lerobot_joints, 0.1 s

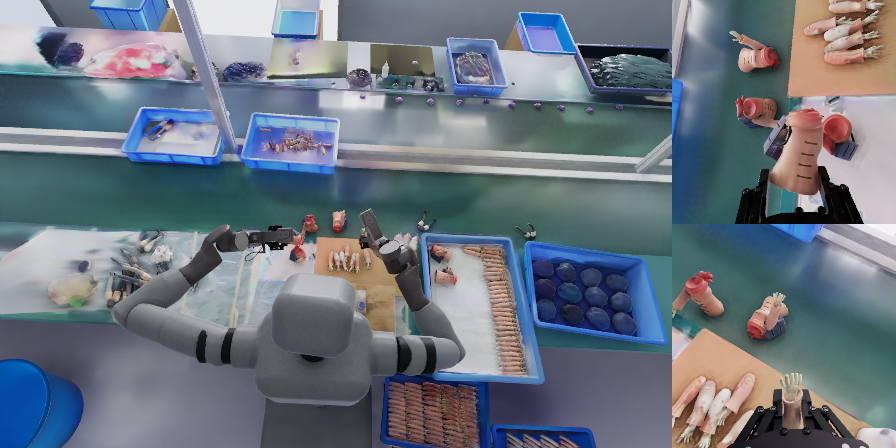R joints 13 35 -23 -117 34 65 -4, 479 -147 100, 64 30 -71, 50 -86 9, 17. L joints -43 66 58 -114 -16 28 -37, 450 157 108, 43 -50 -75, -90 -14 -42, 48. Camera -167 -36 1328, 49 0 -87, 5 -100 2
{"right_j1.pos": 13.0, "right_j2.pos": 35.3, "right_j3.pos": -23.3, "right_j4.pos": -116.7, "right_j5.pos": 33.9, "right_j6.pos": 65.2, "right_j7.pos": -3.6, "right_grip.pos": 24, "left_j1.pos": -43.2, "left_j2.pos": 66.1, "left_j3.pos": 58.3, "left_j4.pos": -113.7, "left_j5.pos": -15.5, "left_j6.pos": 27.6, "left_j7.pos": -37.2, "left_grip.pos": 68}

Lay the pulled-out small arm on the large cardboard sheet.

{"right_j1.pos": 5.9, "right_j2.pos": 31.9, "right_j3.pos": -17.7, "right_j4.pos": -119.4, "right_j5.pos": 40.6, "right_j6.pos": 68.3, "right_j7.pos": -15.0, "right_grip.pos": 0, "left_j1.pos": -40.2, "left_j2.pos": 70.8, "left_j3.pos": 55.4, "left_j4.pos": -118.9, "left_j5.pos": -19.0, "left_j6.pos": 34.2, "left_j7.pos": -36.5, "left_grip.pos": 8}
